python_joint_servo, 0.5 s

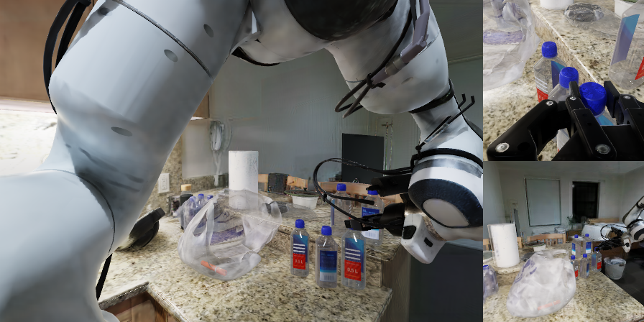R joints -48 32 16 -106 67 106 46, 632 -143 217, 47 82 -33, 87 -49 0, 31. Camera -67 -265 435, 81 59 -7, 59 -81 -1
arm.servo_j([-0.834, 0.559, 0.277, -1.844, 1.174, 1.858, 0.811])
arm.gripper.move(0.031)

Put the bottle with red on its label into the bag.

arm.servo_j([-0.848, 0.274, 0.297, -2.146, 1.231, 1.817, 0.781])
arm.gripper.move(0.000)
